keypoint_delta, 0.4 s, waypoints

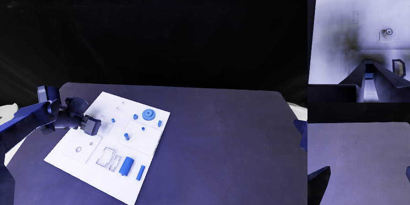R 360 269 147, 8 64 76, 99 0 -10, 86. L -288 511 309, 19 86 47, 93 0 -37, 7. Camera 543, -1 78 63, 100 2 0

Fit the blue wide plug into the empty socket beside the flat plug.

R500500500 L501496499519501492479500508
